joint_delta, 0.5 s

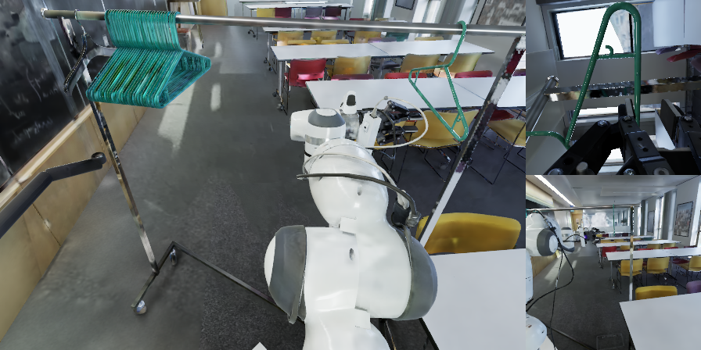R joints 15 11 25 -92 -97 96 18, 675 208 639, 73 -68 2, 8 5 -100, 33. Camera -117 -14 994, 55 58 -60, 72 -69 -1

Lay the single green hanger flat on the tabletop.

R469492464501506569472499
